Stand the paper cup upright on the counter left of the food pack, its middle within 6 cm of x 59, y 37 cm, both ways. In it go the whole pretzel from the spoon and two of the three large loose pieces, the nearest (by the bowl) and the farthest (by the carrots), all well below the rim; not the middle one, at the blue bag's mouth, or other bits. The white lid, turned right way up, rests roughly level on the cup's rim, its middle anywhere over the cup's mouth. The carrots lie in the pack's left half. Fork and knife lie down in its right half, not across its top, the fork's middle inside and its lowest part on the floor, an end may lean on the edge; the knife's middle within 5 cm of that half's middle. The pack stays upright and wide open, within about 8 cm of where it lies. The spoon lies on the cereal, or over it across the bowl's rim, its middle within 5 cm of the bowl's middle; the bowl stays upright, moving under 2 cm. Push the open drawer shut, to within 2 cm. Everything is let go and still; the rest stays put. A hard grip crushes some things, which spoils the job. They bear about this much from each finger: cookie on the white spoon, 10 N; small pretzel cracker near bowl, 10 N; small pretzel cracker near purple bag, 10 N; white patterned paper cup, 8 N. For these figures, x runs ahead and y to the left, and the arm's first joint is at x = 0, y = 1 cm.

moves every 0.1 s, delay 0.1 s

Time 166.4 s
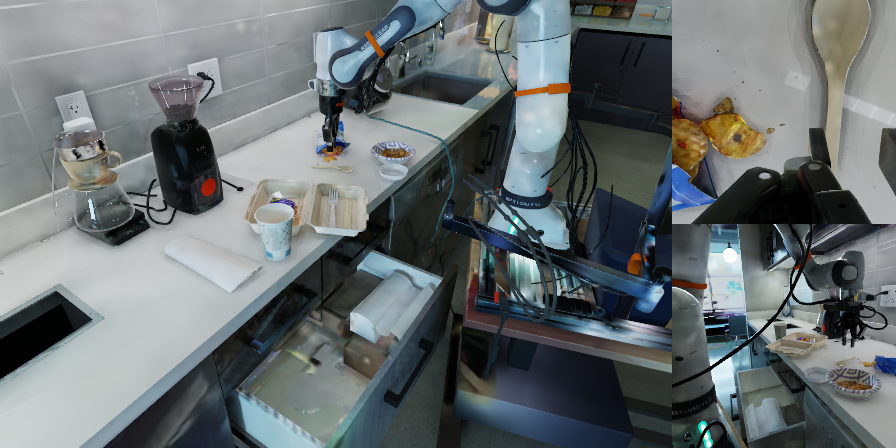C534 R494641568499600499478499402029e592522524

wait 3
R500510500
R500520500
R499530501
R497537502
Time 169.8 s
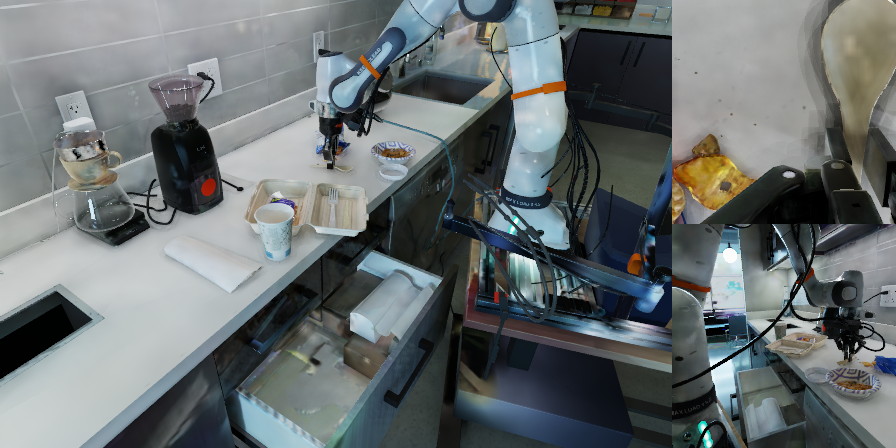C534 R493658568499600500477500403011e585527528

R502500499
hold
hold
R501486499
R501472499
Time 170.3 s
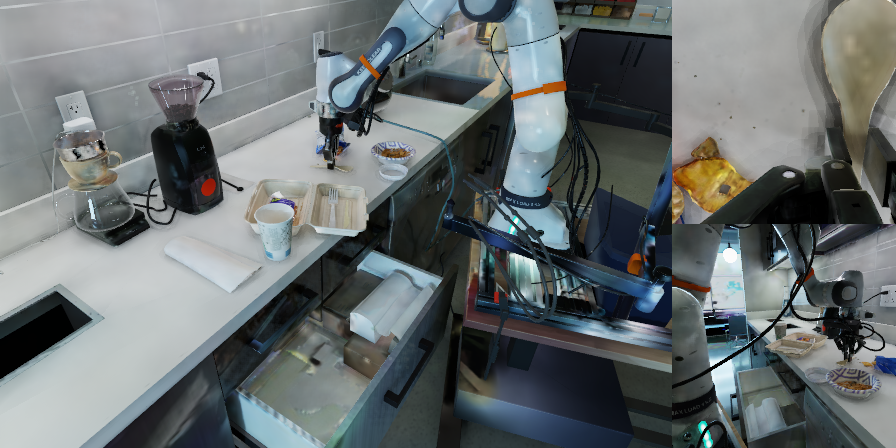C534 R494658568500600500478500403011e585527528

R515456505
R528444512
R552450521
R572463527
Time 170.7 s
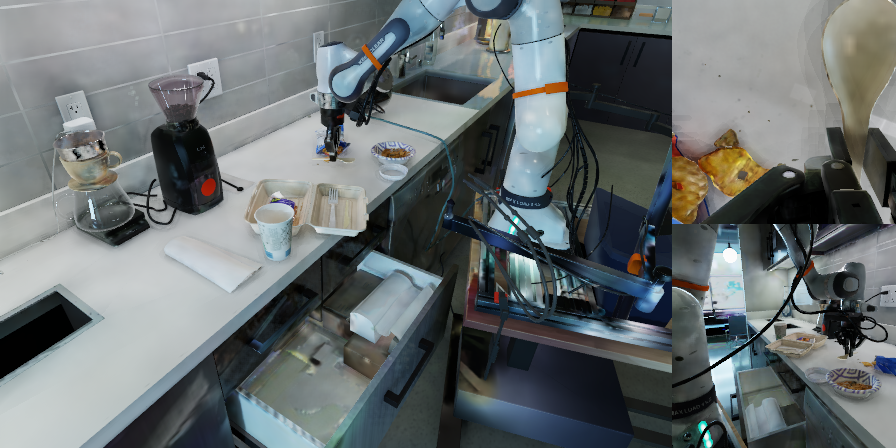C534 R498647571502600500478500403011e591523526

R587477529
R594486527
R588490523499500504490
R580491520500500505490
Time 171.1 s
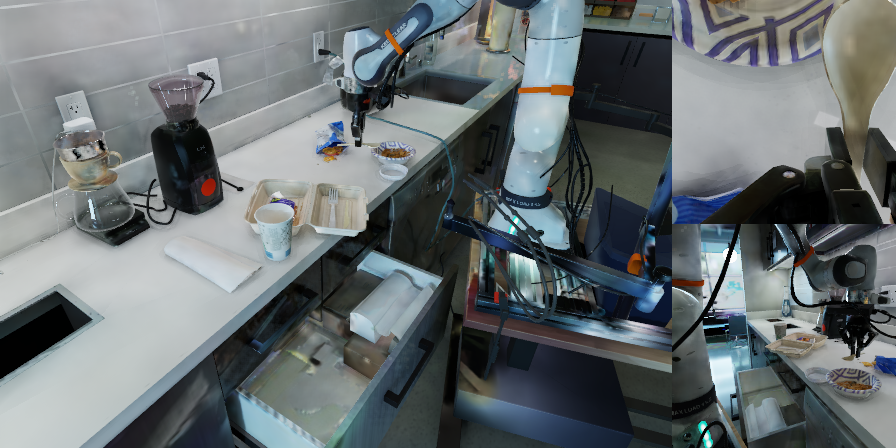C534 R520643581504600499477500403011e603518524

R564496515501500506490
R551502512502499506490
R531510506502499506490
R515517502502499505490
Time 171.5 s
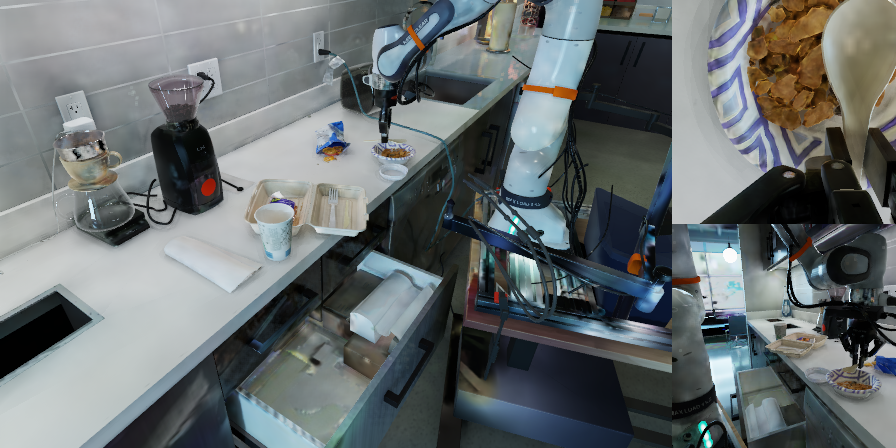C534 R540643588504600498477499403011e612515521

R504518499502499505490
R499517500502499505490
R497512501502500505515
R496507502502500505515
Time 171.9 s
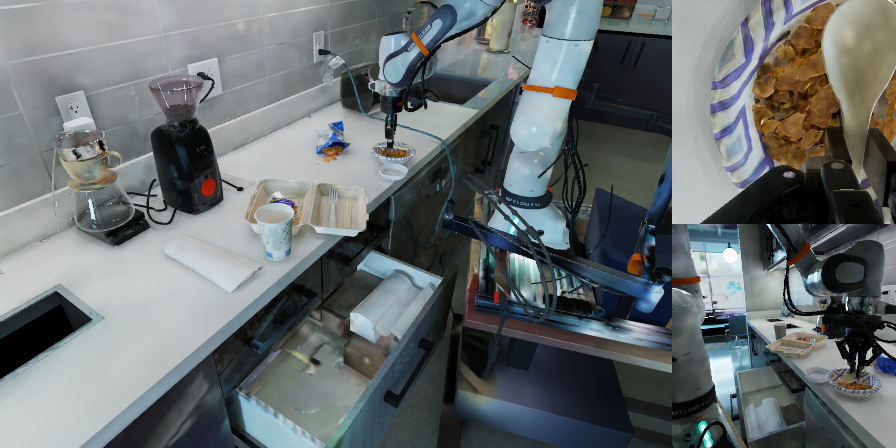C534 R543648587503600498477499403011e613515521

R495503502502500504514
R495501502502500504506
R495500502502500505500
R495500502502500505500
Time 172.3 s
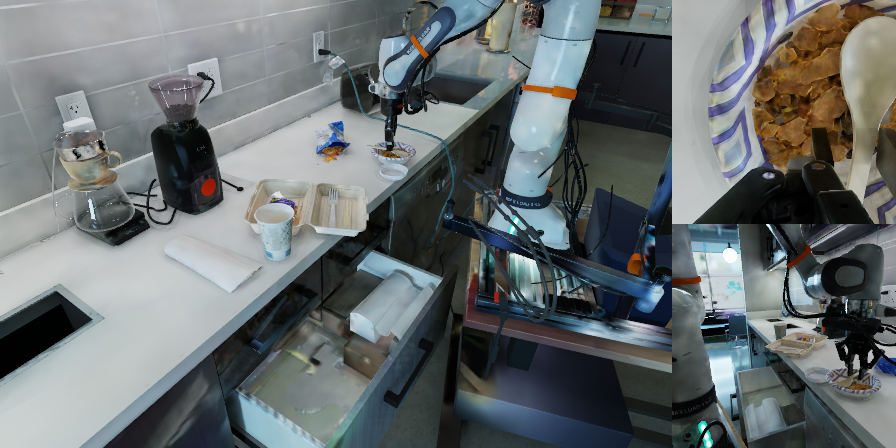C534 R543649587503600499478499403026e612515522

R497500501501500504500
hold
hold
R501498500
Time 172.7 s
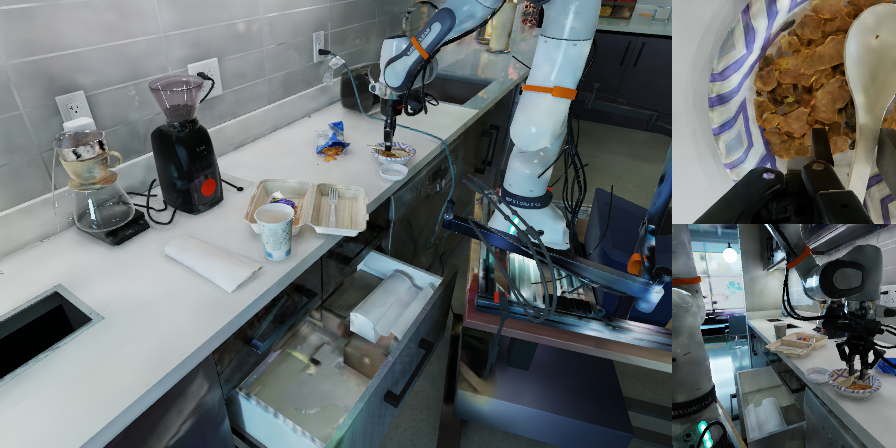C534 R542650588500600500478500403026e612515522

R501497499
R500497499
R500497499
R500498499
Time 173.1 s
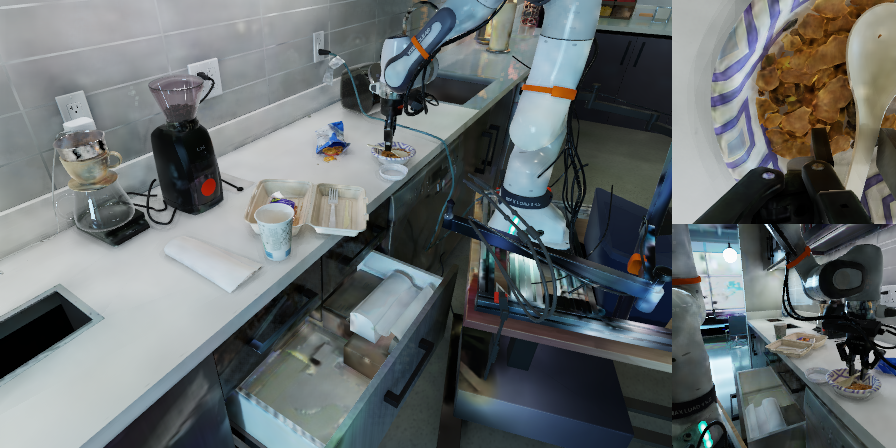C534 R542650588499600500478500403026e612515522

hold
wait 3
R501487497
R502475494
R504473488503512502500
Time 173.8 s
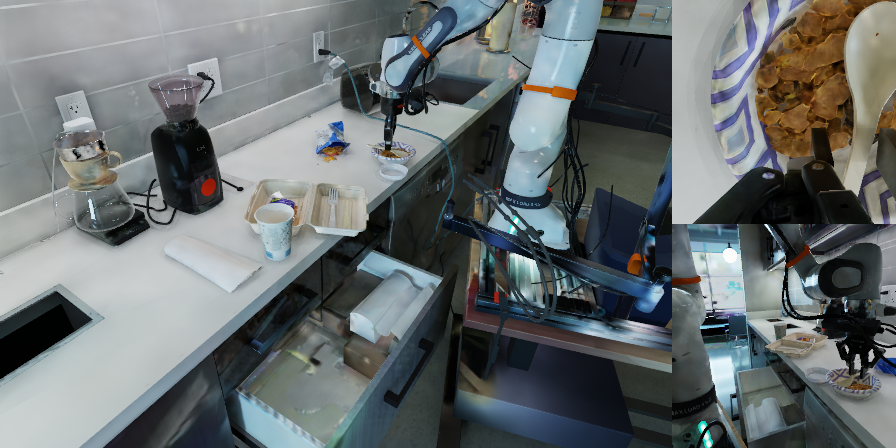C534 R542648588499600500478500403026e614515521

R506475482507524504500
R510483474510535505500
R512490471513540507500
R513495469515543508500
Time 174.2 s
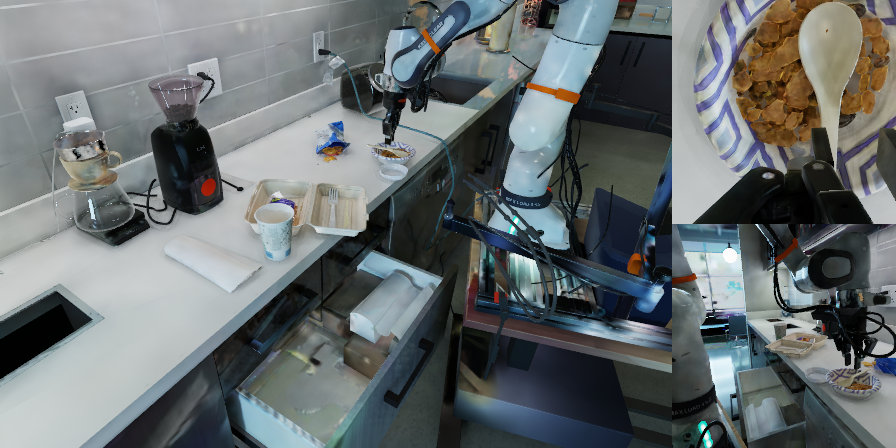C534 R542642583495600506456503410026e620513514

R514496468516545509500
R514495469516546509500
R513494470516546510500
R512493471516546510500
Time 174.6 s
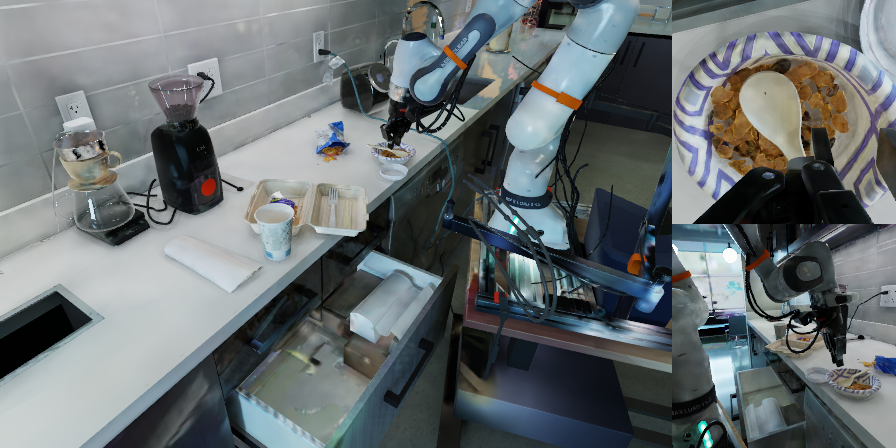C534 R545642573495597522421510439026e627513502

R512493473517546511500
R511492476516543510500
R512492478516541509500
R511492483514536507500
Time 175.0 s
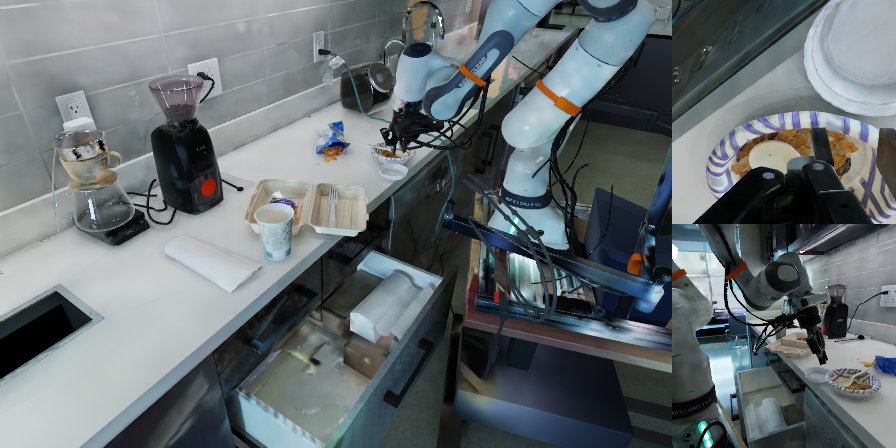C534 R547641562499593537402506481026e630515488

R509491486512532506500
R506492491510525505500
R504493493507519504500
R502494496504513502500
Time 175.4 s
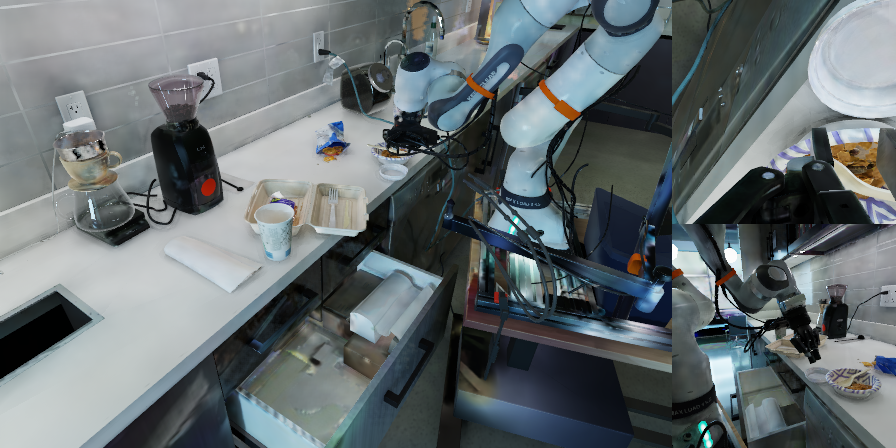C534 R550640557506588547401501510026e632518479

R500495497503509502500
R498495498502506501500
R497496499501504501500e500499504
R497496499500503500500
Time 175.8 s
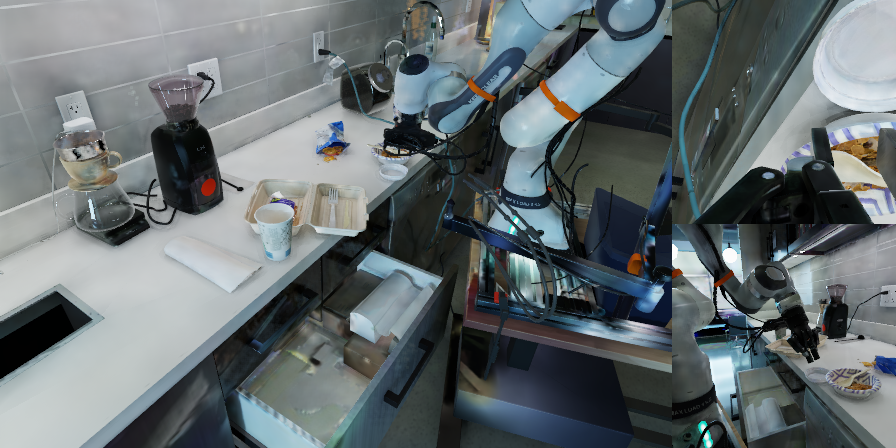C534 R551640557508587549402499518026e632519477

R497496499
R497496499
R495496499
R495496498
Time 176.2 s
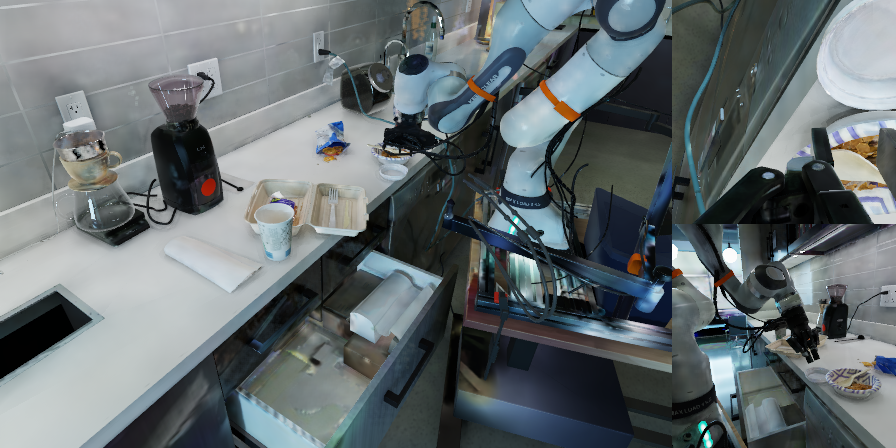C534 R551639557509587549402499520026e633519477

R495498498
R497500497
R498502498
R499503499
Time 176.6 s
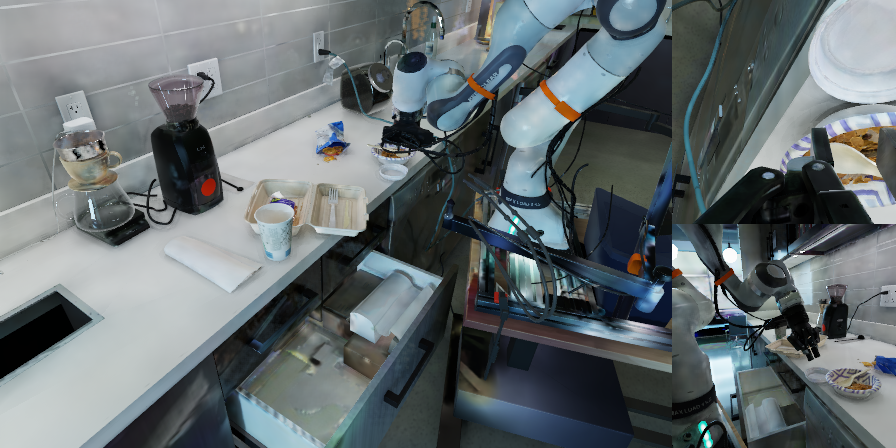C534 R550638557509587549402499520026e633519477

R500502499
R500502500
hold
hold
